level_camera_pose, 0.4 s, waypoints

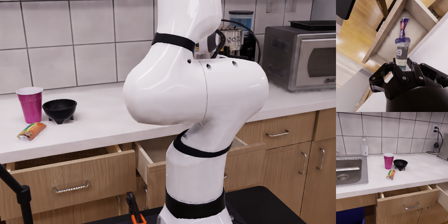R 123 429 1153, 3 100 -3, -86 4 51, 44. Camera 666, 0 35 94, 100 0 0
R531607538503600497414504551044

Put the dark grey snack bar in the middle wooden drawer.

R542618531500600500416500554005
